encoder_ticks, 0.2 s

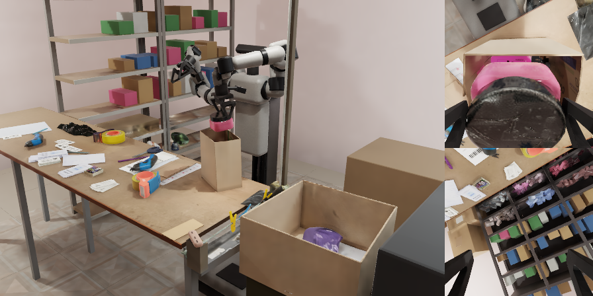R joints 41 76 127 -138 32 -38 -91, 278 -239 420, 78 2 -63, 27 89 38, 90. L joints -109 42 -88 -86 9 -83 -77, 320 111 317, -12 5 -99, 41 91 0, 88. Camera 1629 1280 800, -70 -63 -34, -67 74 0
2514,2909,3488,475,2410,1621,1007,90,805,2530,1041,1072,2155,1104,1169,88

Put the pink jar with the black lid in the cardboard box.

2514,2909,3488,475,2410,1621,1007,90,830,2539,1060,1049,2116,1121,1182,47
